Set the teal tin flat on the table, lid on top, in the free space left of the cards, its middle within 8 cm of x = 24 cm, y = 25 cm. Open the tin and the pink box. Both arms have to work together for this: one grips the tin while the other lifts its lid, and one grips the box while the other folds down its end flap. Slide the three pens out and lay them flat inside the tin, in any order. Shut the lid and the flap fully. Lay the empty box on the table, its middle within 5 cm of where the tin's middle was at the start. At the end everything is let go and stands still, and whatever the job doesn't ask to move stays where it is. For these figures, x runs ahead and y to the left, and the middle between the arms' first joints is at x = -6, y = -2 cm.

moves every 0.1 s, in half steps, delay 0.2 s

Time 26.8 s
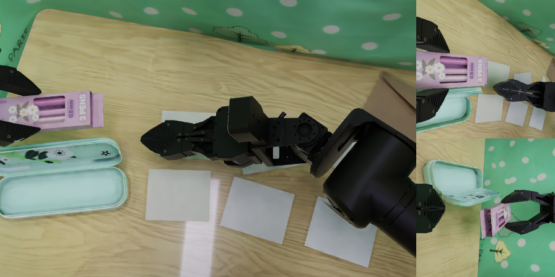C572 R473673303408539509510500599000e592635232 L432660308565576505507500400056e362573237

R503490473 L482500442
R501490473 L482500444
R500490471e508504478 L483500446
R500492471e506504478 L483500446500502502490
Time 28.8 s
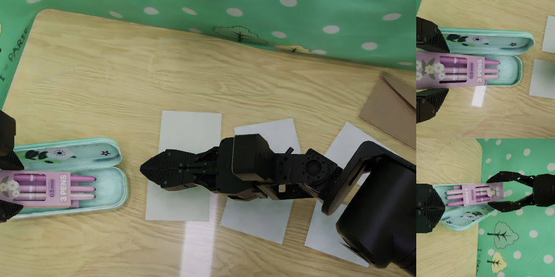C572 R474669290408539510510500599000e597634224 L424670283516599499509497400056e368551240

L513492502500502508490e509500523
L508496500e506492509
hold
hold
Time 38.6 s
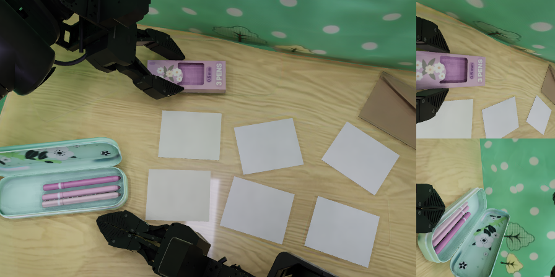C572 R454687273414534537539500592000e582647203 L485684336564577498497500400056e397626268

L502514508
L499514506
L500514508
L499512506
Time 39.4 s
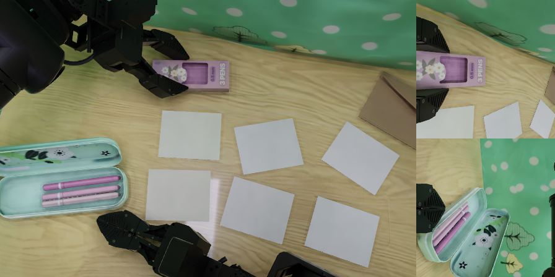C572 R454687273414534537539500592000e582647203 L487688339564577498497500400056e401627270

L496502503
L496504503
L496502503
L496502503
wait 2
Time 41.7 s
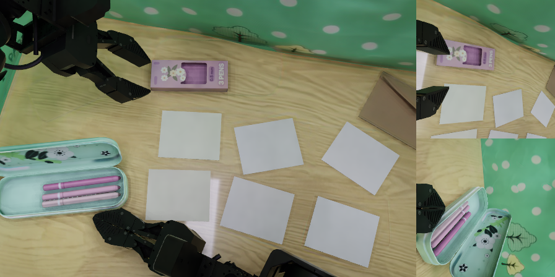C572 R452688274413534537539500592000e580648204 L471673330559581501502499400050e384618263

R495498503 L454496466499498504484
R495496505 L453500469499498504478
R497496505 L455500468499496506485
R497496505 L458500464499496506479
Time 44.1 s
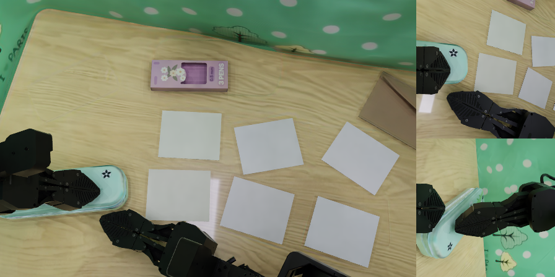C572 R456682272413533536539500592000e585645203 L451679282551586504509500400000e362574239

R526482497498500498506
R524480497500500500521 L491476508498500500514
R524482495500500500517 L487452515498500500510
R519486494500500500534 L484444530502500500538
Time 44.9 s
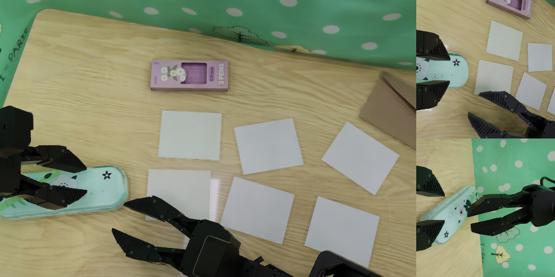C572 R465674272413534536539500592039e594640201 L447670286551586503509498400035e363567238

R505498497 L492482512
R504498497500500500508 L494486511502500500511
R505500497500500498508 L494486509500500500511
R505502497500500498506 L494486509500500500508
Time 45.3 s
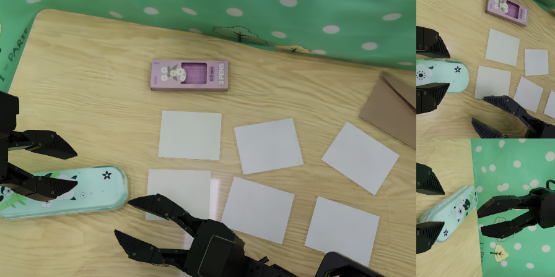C572 R466673272413533537539500592043e594640200 L445666289551586504509499400041e363563236

R506500499 L496488509
R506502499 L496488509
R505500497 L496488509
R504502497 L496488509
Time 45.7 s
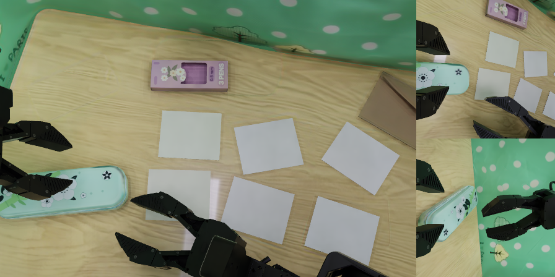C572 R466672272413534537539500592049e595639200 L444663290551586504509499400050e363562236

R504502497 L499492504
R504504497 L499496504
R502504498
R502504500
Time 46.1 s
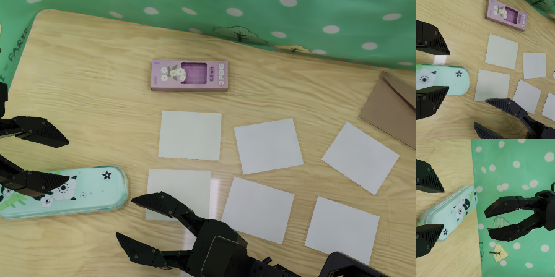C572 R467672272413534537539500592049e595639200 L443662291551586504509499400050e364561235

R502504500
R502504500
hold
hold
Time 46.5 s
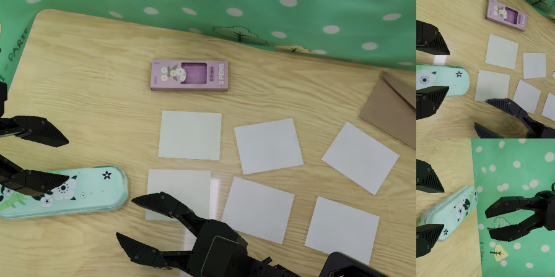C572 R467672272413534537539500592049e595639200 L443662291551586504509499400050e364561235

hold
hold
hold
hold
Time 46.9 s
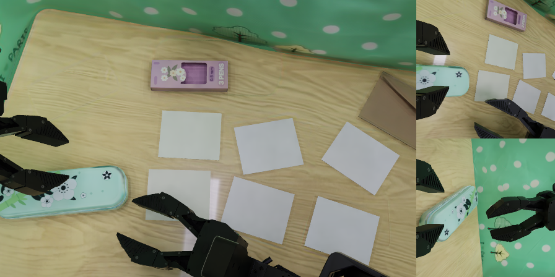C572 R467672272413534537539500592049e595639200 L443662291551586504509499400050e364561235

hold
hold
hold
hold
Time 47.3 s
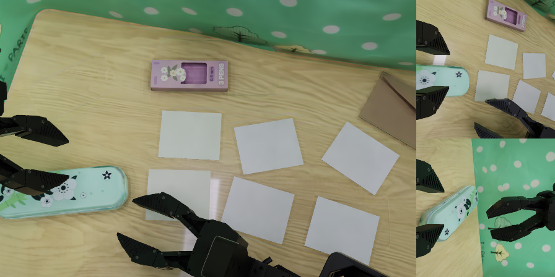C572 R467672272413534537539500592049e595639200 L443662291551586504509499400050e364561235

done
